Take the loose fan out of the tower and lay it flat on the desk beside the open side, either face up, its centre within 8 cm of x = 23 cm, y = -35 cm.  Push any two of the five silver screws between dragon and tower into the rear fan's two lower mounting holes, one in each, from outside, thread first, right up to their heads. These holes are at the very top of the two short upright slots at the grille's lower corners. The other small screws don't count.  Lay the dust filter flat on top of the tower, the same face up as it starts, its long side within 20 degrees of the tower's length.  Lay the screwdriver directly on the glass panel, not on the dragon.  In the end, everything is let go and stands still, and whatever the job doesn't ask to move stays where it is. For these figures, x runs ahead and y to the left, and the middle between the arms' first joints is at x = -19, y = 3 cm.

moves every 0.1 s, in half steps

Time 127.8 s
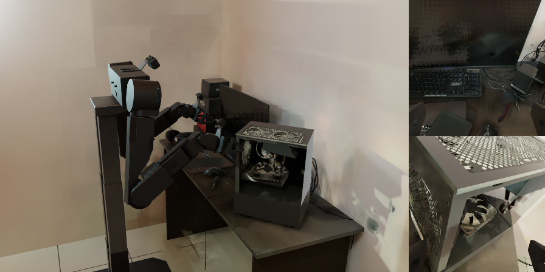C520 R537658645587536533544471415099e443679582 L511660759586537535537502407099e404684729

R482500493
R463504488
R436510468511498509500
R423516450519498517500
R466522438538496532494
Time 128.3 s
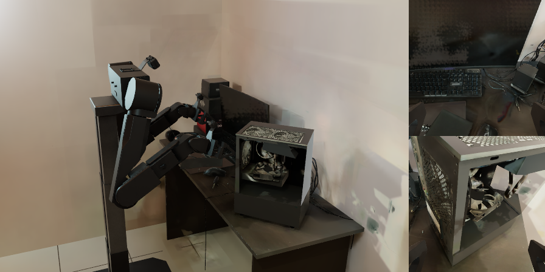C520 R525659640582539542549491414098e433675577 L511660759586537535537502407099e404684729

R517524443559492545494
R568522430554498541492
R576534435557500547495
R581538437559500549492
R581538437561498549495
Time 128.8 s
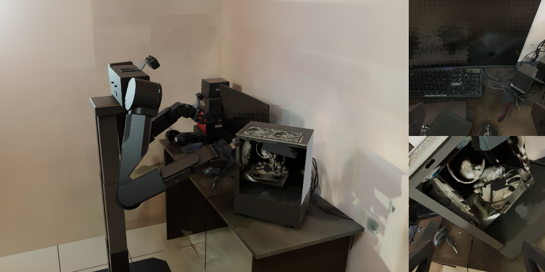C520 R536663631558533574545562436084e439670567 L511660759586537535537502407099e404684729

R582542435561498551493
R582542435561500551495
R581542439563500552491
R579544443563498552494
R574554470548500541500
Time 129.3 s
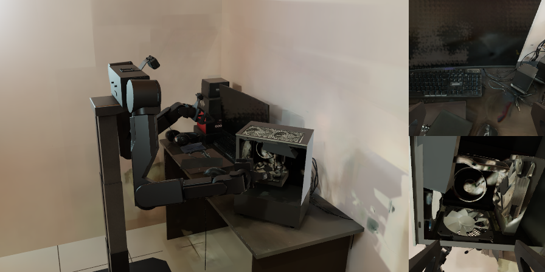C520 R552669620542506590512599488072e453673571 L511660759586537535537502407099e404684729

R568562496536502532500
R539552516521500519500
R520548529507500510500
R503530520
R505514510
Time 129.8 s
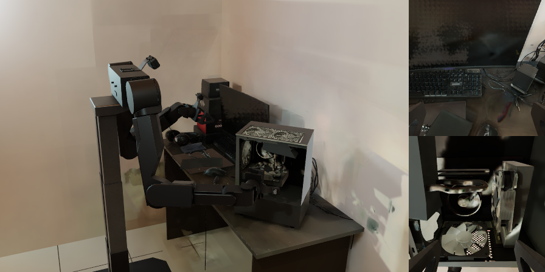C520 R560677622542499591501600501072e460675577 L511660759586537535537502407099e404684729

R502506504
R502508504
R502508504
R502508504
R500504504
R500502504
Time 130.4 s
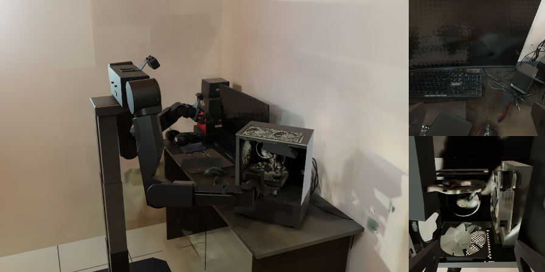C520 R560678622542499591501600501072e461675577 L511660759586537535537502407099e404684729

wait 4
R500512508
R503520518
R504540538
R505554552
R507554560
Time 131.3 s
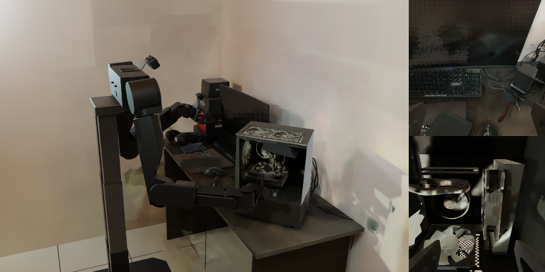C520 R561686630542499591502600500072e463677583 L511660759586537535537502407099e404684729

R511546559
R519524555
R523508551
R523500547
R521500547
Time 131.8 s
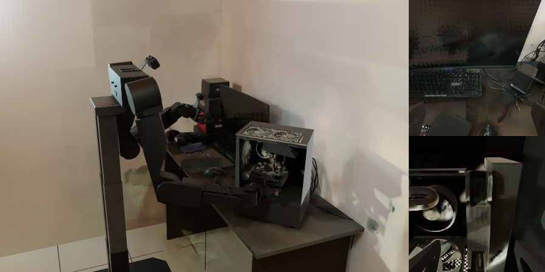C520 R566690644542500591501600500072e468678591 L511660759586537535537502407099e404684729

R514502535
R509500525
R504502508500502500460
R500500502500502500460
R498502500500500500460
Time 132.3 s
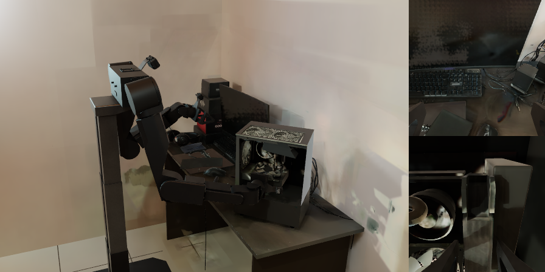C520 R568690648543499590501600501031e471679594 L511660759586537535537502407099e404684729

R498500498500500500464
R498500498500500500476
R498500498500500500477
R498500498500500500477
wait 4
R500494496
R500488494
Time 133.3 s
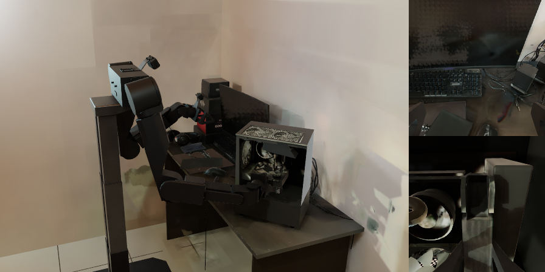C520 R568690648543499590500600501024e470679593 L511660759586537535537502407099e404684729

R488480473
R479474449
R463484408
R457490380
R454496370496504498490
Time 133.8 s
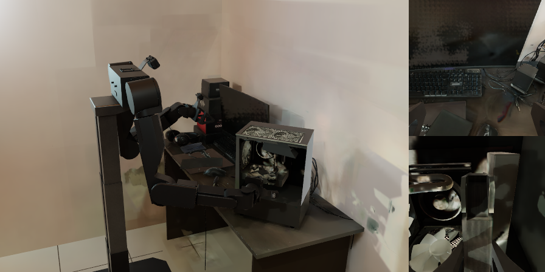C520 R560688633541499591499600501024e461678586 L511660759586537535537502407099e404684729

R453496377
R452512389498516496490
R452530393498530498490
R445568421502550502490e398510510
R447594451502566500490e391522556
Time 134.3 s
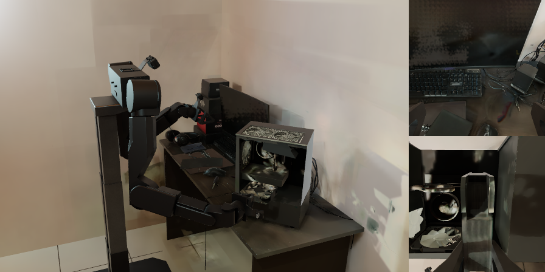C520 R549696608566499575503600498024e444678580 L511660759586537535537502407099e404684729

R443616481504564504490
R455620483506566506490
R475614481504548506490
R487608483504532504490
R509580483502522504490
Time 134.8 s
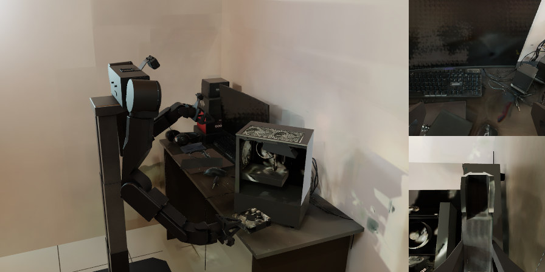C520 R540724605591499541501600500024e434683598 L511660759586537535537502407099e404684729

R514554495502512504490
R510522495
R507508490
R509496487
R509490487
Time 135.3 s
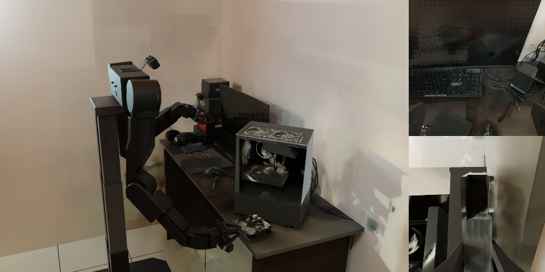C520 R540730606592501538499600501024e438684599 L511660759586537535537502407099e404684729

R511490487
R509490487
R510492491
R508492494
R506496500
